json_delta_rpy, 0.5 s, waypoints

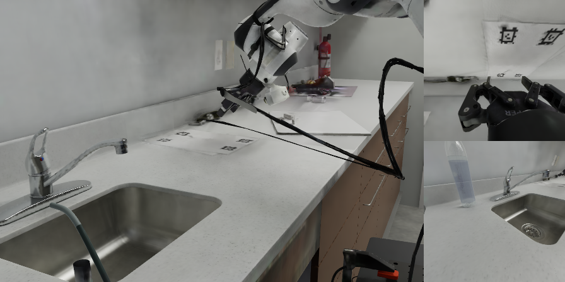R 661 -542 85, 67 -4 -74, 6 100 0, 86. Camera 119 732 336, 41 -88 -24, -91 -42 -1

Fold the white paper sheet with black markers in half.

{"arm": {"position": {"x": 12.8, "y": -43.5, "z": -52.8}, "rotation": {"roll": 0.4, "pitch": 0.3, "yaw": -0.2}, "grip": 0.52}}
